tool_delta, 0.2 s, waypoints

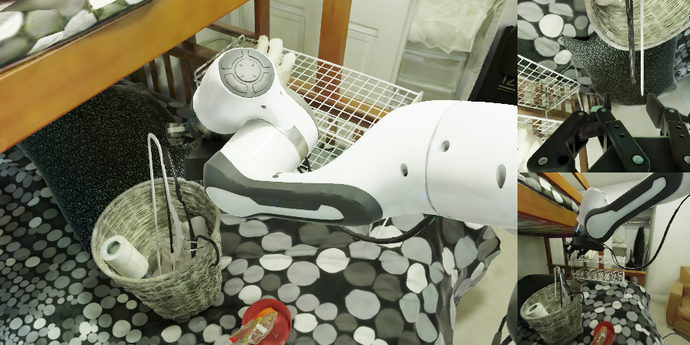R -122 552 651, -31 78 54, -94 -18 -29, 46. Camera 1000, 0 70 71, 100 0 0

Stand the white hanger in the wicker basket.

R499501495498501498499
